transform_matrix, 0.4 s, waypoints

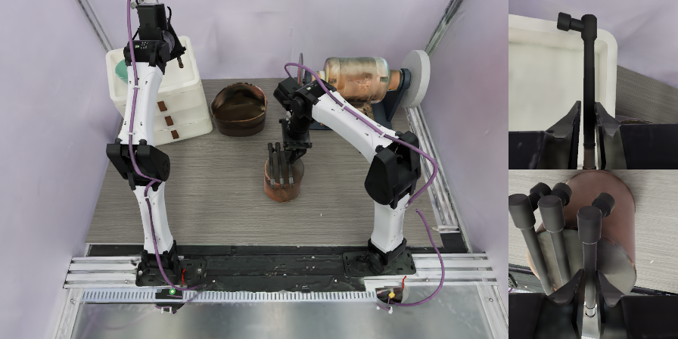R 286 -62 151, 6 17 -98, 0 -98 -17, 11. L 583 262 326, 88 9 -46, 23 -94 25, 11. Camera -175 30 909, 49 2 -87, -4 -100 -4
right matrix: 0.998 0.000 0.063 0.286 -0.011 -0.985 0.174 -0.062 0.062 -0.175 -0.983 0.151; gripper: 0.011
left matrix: 0.407 0.231 0.884 0.583 0.327 -0.940 0.095 0.262 0.853 0.251 -0.458 0.326; gripper: 0.011

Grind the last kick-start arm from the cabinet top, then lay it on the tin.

right matrix: 0.997 0.004 0.083 0.288 -0.012 -0.981 0.192 -0.060 0.083 -0.192 -0.978 0.145; gripper: 0.000
left matrix: 0.407 0.231 0.883 0.583 0.327 -0.940 0.095 0.262 0.853 0.250 -0.459 0.325; gripper: 0.000
